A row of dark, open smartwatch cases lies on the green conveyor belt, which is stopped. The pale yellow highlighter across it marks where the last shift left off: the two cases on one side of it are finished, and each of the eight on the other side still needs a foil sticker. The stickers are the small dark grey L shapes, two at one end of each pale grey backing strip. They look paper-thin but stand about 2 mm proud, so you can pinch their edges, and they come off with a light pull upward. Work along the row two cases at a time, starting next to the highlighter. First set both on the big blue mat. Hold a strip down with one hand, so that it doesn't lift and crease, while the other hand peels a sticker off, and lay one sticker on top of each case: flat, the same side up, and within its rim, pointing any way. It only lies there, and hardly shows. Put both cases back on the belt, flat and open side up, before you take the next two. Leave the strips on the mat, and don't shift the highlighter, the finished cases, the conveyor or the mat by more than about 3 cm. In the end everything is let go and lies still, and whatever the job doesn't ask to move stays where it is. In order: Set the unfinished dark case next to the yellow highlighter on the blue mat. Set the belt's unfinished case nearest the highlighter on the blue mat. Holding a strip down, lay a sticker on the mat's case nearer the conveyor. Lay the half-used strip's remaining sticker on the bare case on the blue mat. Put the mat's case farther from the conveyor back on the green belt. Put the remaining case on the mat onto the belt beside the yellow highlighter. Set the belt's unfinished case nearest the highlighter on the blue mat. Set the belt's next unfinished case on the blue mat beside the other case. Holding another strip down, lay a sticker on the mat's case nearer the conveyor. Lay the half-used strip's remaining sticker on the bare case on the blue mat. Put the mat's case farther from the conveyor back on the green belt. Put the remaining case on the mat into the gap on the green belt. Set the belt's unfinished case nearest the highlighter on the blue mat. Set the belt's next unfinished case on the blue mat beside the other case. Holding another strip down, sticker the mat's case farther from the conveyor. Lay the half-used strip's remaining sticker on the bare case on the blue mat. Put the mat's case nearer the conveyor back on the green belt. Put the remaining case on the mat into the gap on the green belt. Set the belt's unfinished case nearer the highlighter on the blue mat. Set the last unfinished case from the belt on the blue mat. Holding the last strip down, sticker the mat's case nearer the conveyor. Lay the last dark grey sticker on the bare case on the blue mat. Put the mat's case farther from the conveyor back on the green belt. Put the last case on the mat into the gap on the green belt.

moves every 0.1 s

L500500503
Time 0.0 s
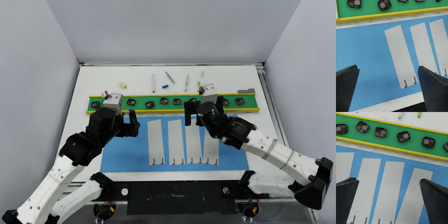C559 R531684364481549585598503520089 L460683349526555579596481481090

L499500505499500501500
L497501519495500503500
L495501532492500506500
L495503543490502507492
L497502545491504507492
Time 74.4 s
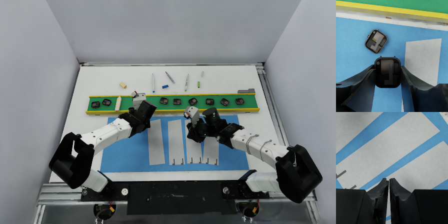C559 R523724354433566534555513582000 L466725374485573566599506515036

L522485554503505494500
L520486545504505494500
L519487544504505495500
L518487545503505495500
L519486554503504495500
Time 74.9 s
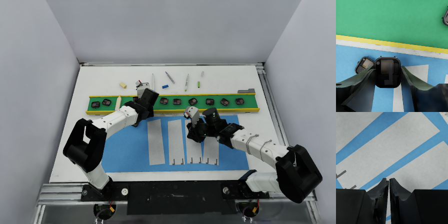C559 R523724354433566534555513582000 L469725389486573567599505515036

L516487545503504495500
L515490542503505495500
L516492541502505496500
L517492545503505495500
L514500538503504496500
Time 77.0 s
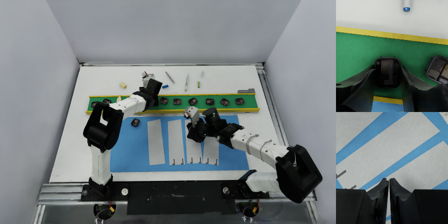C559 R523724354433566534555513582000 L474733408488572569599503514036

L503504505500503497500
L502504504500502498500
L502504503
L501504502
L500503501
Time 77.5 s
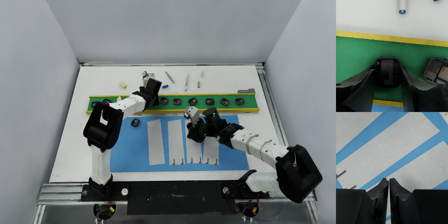C559 R523724354433566534555513582000 L475733409491571569599501512036

L500503500
L500503500
L499503500
L499503499
L499503500
L499503499
L499503499
L499503499
L499503499499500500519
L499503499499500500519
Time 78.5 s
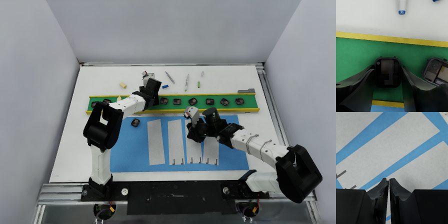C559 R523724354433566534555513582000 L475733410492571570599501511045

L499503499499500500516
L501503498
L502503497
L502503497
L502503498
L501499498
L501494498
L501476498
L501459498
L499444495499502500500
L498431495501503500500
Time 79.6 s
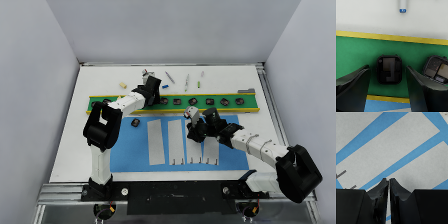C559 R523724354433566534555513582000 L475731409492575566599502510054

L491434485503508499500
L483436477505513499500
L476447469506519498500
L472461463505523499500
L482471475505519500500
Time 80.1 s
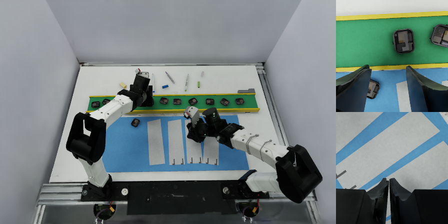C559 R523724354433566534555513582000 L468721399502576565600500497054

L487477478506521499506
L490480479508523498506
L491481481508520498505
L488483483509519498500
L492487487511520497500
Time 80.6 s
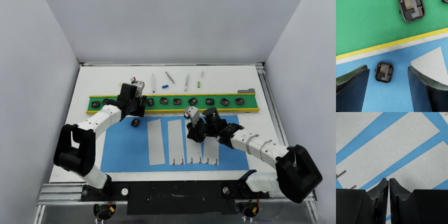C559 R523724354433566534555513582000 L461725387517578561597499475059

L493491486510519498500
L494498490509516498500
L499496499511513498500
L502497503511511498500
L502494504511508498500
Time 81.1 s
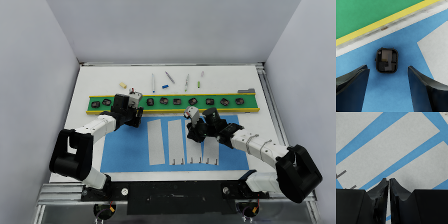C559 R523724354433566534555513582000 L457734380526578557592497462059

L503490509511506498500
L503490511510504498500
L503490511509503499500
L502492510508503499500
L501494509507502499500
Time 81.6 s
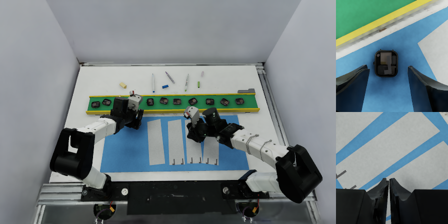C559 R523724354433566534555513582000 L457736380528576559591497459059

L501494508506502499500
L501493509506502499500
L502492509506502499500
L502489509507502499500
L502487508506502500500
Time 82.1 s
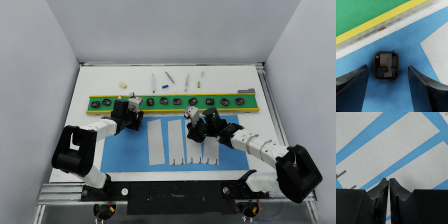C559 R523724354433566534555513582000 L457740380529575559591497459059

L501486508506502500500
L501485508506502500500
L502485508506502500500
L502485508506502500500
L501486507505501499500
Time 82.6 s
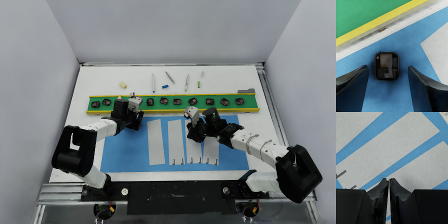C559 R523724354433566534555513582000 L457740381529575560591498458059

L501486507505501499500
L501487506504500499500
L501489505504500499500
L501492504
L501496503
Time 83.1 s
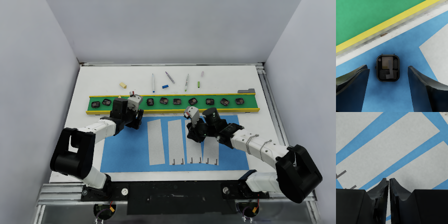C559 R523724354433566534555513582000 L458737382530572562590499457059

L501499502
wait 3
L501500501
L500502501
L500505501
L500508501
L500512500
L500516498
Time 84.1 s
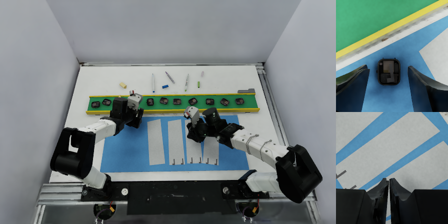C559 R523724354433566534555513582000 L458736384531570565590500457059

L499520496497500501500
L498522494496500501500
L498521492496500501500
L498520491496500501500
L497519490496500501500
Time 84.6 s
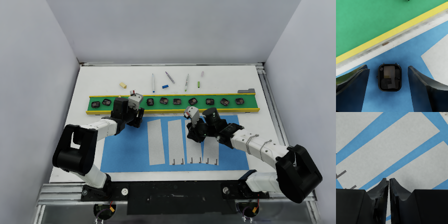C559 R523724354433566534555513582000 L458737385531569566590500457059

L497519488495500501500
L497519487495500501494
L497519487494500501494
L497519487494500501489
L497518487494500501489
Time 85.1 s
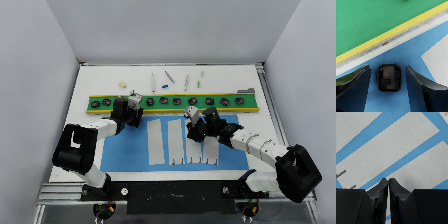C559 R523724354433566534555513582000 L458739385531569565590500457050

L497516488495500501489
L498510492497500501489
L499504497499499501489
L500501500500499500489
L500501500500500500489
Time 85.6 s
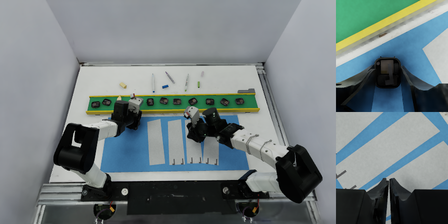C559 R523724354433566534555513582000 L458742382530572563590499457036

L500501500500500500494
L500501500500500500494
L500497500500500500494
L500493500500500500504
L499478501
L499463502
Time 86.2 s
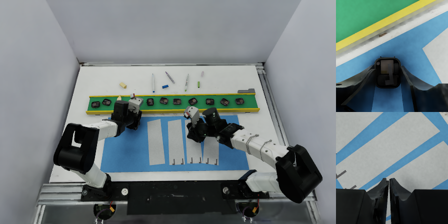C559 R523724354433566534555513582000 L458742382530572563590499457036

L496447514
L494434530
L491444541
L488462540
L488483535496502501500
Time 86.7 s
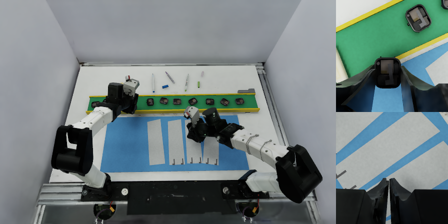C559 R523724354433566534555513582000 L455723396530569566591500459036

L492496521494502502500
L492498524496503501500
L493496528499503501500
L493494533
L494502526
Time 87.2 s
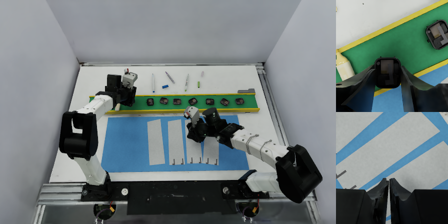C559 R523724354433566534555513582000 L451726406529573563591499460036

L497506516
L499507512501503500500
L500500512503503499500
L500498512504502499500
L501495511505502499500
